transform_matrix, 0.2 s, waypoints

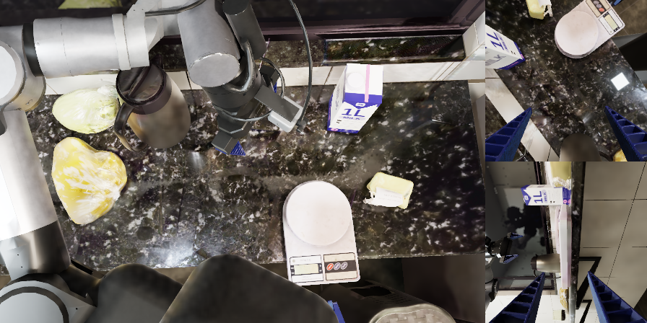R 160 -206 10, 82 58 0, 1 0 -100, 60. L 383 93 250, -4 -36 -93, -99 11 0, 103. Camera 141 8 1063, 21 10 -97, 43 -90 0
right matrix: 0.576 0.008 0.818 0.160 -0.818 -0.004 0.576 -0.206 0.007 -1.000 0.004 0.010; gripper: 0.060
left matrix: -0.098 -0.994 -0.041 0.383 -0.925 0.107 -0.364 0.093 0.366 0.003 -0.931 0.250; gripper: 0.103

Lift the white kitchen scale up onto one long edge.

right matrix: 0.561 -0.003 0.828 0.170 -0.828 0.001 0.561 -0.196 -0.003 -1.000 -0.002 0.010
left matrix: -0.100 -0.994 -0.043 0.383 -0.925 0.109 -0.363 0.093 0.365 0.004 -0.931 0.250
